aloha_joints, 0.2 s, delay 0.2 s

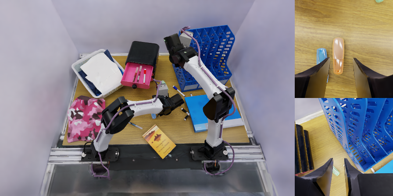R joints 30 114 119 -51 43 35, 478 -145 280, 78 -33 -53, -40 -92 -1, 20. L joints -62 118 84 -38 -43 -65, 288 -39 61, 71 11 -69, 16 -99 1, 43. Camera -170 42 962, 49 0 -87, -1 -100 0
[-1.089, 2.064, 1.475, -0.658, -0.743, -1.130, 0.51, 0.519, 1.988, 2.081, -0.887, 0.746, 0.617, 0.24]

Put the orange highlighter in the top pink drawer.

[-1.089, 2.064, 1.473, -0.657, -0.743, -1.130, 0.51, 0.518, 2.003, 2.085, -0.890, 0.741, 0.615, 0.24]
